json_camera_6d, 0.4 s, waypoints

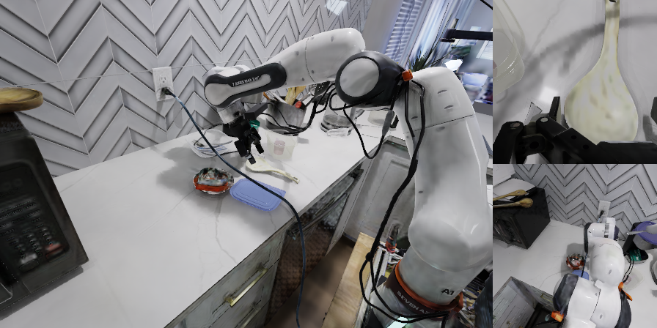R 45 -21 885, 50 83 25, -37 46 -81, 88. Camera 504, 7 -84 -55
{"arm": {"position": [0.045, -0.021, 0.885], "rotation": [0.785, -0.308, -0.538, -0.370, 0.462, -0.806], "gripper": 0.088}}

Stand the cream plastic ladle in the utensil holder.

{"arm": {"position": [0.042, 0.006, 0.900], "rotation": [0.770, -0.316, -0.555, -0.372, 0.484, -0.792], "gripper": 0.088}}
